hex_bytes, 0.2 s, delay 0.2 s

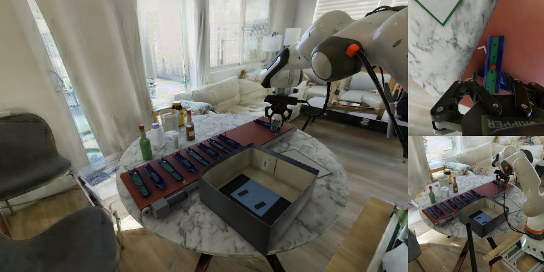R 390 431 944, 0 100 -2, -89 1 46, 59. Camera 510, -1 46 89, 100 3 0

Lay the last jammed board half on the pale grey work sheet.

8007FD7FB800800800607
